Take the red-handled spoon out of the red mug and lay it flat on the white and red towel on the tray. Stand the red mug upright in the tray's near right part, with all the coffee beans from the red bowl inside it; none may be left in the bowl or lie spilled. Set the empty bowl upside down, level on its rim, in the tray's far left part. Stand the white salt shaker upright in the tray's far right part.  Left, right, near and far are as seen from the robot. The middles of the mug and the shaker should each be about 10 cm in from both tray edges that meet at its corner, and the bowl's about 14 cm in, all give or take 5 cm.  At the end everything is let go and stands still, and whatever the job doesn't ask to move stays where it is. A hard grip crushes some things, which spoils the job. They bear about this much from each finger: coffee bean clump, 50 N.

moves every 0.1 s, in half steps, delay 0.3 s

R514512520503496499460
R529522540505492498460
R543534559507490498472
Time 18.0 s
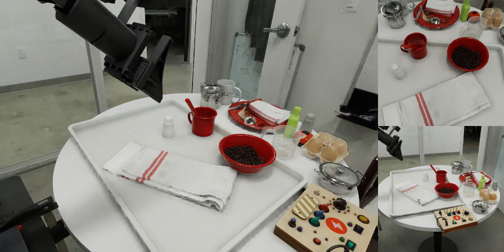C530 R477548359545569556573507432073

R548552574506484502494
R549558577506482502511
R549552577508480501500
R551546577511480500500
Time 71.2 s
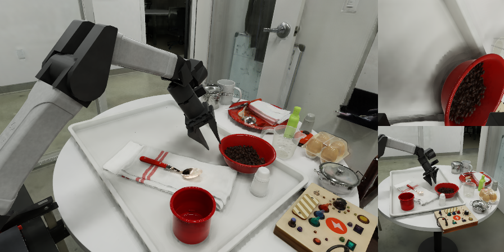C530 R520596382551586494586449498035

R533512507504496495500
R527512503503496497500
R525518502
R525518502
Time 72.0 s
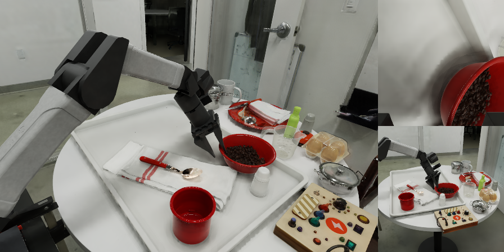C530 R525601381552585493585448498033

R519502507503494497500
R519502507503494497500
R517502506504496499500
R517502506504496499500
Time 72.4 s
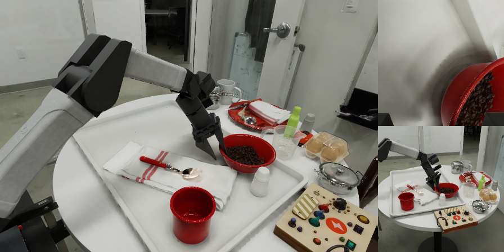C530 R526602381551585492586448498033

R515502505
R509504505
R504504506
R497504508
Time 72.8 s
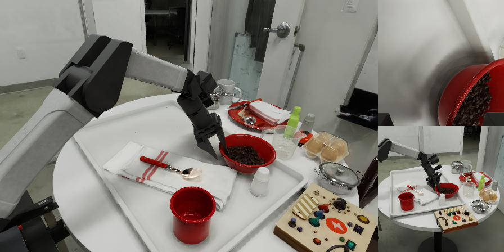C530 R527602381552585493585448498033

R496502505
R497500503
hold
hold
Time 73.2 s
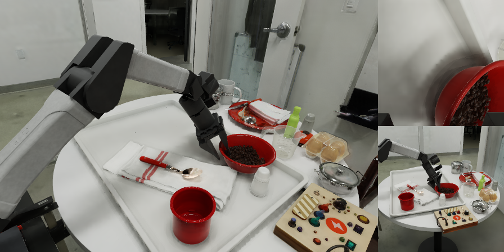C530 R528603381552585494585448499033

hold
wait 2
R499500497498500499467
R499500497498500499467
R499500497498500499480
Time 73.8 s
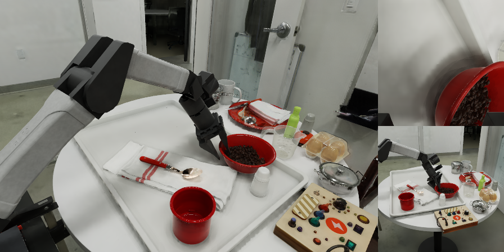C530 R528603382552585495585448499033

R501498496498502499495
R501498496499502497495
R501498496499502497495
R499498496
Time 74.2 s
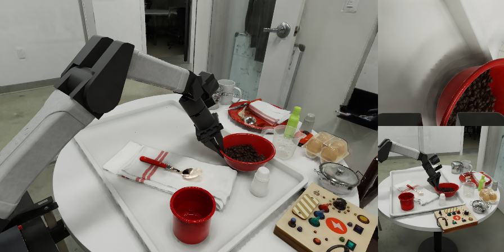C530 R528603382552586495586448499006

R501498496
R501498496
R501498496
R502498494
R501498496
R501498496
R501498496
R501498496
R501498496
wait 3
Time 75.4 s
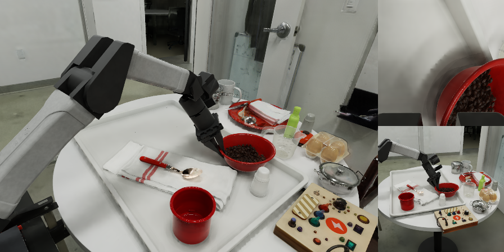C530 R528603381552585495585448499006

hold
hold
R503462503504500499495
R504426506506500496495
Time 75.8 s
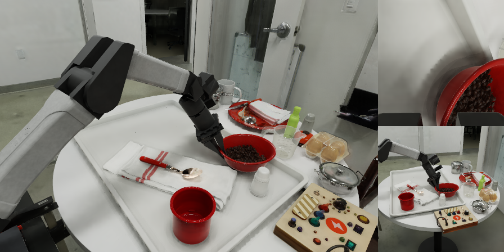C530 R528603381552585494585448499006

R504394508508500496495
R504364508508500496495
R483344500513506498495
R458340487516512502495
R426370470516516508495
R408390466518518510495
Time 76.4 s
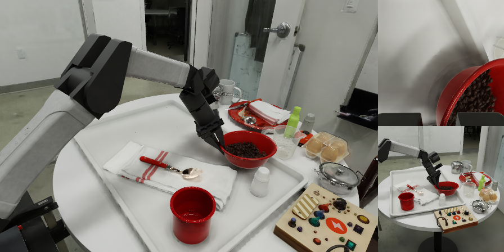C530 R528597381552585493586448499006

R400416471519518511495
R395438474518518515495
R395450474519520517495
R399454473519520519495
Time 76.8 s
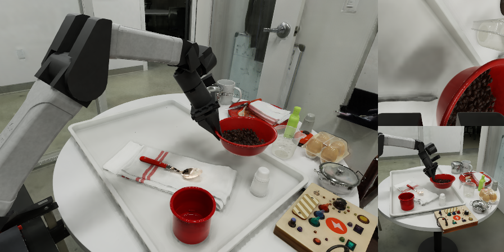C530 R521583376549587492586450489006

R397450473522522521495
R397446473524524521495
R401446474523524519495
R397448473524526521495
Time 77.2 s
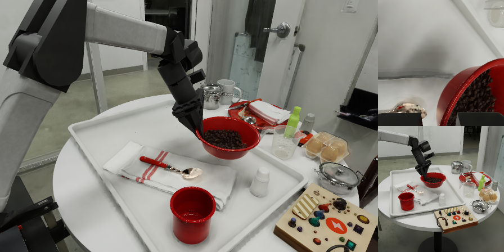C530 R507581371542590490587457478006

R394452471525530526495
R409460476521524524495
R407460476520526526495
R405462475522528527495
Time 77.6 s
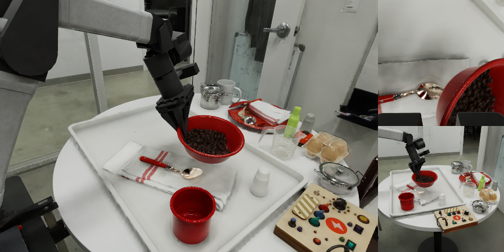C530 R493577367534594493586466462006

R418466480519522524495
R416464479519522526495
R421464483519522524495
R424468482519522526495
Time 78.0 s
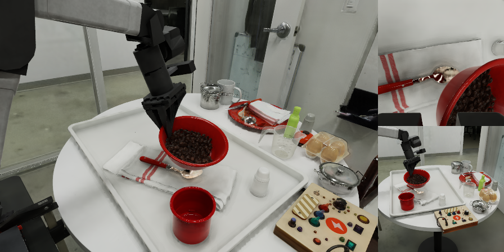C530 R484575364525597496582477448006

R426470481517522525495
R434472483515520524495
R440476483513516524495
R446476485512514521495
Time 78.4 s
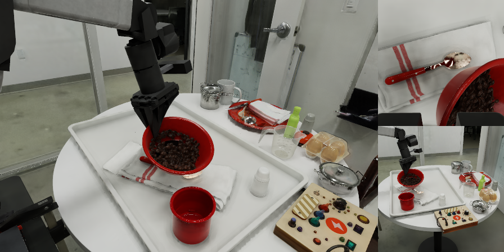C530 R476573363518598500577486438006

R450476487510512519495
R452476485509512518495
R452478485508512520495
R454480486508512520495
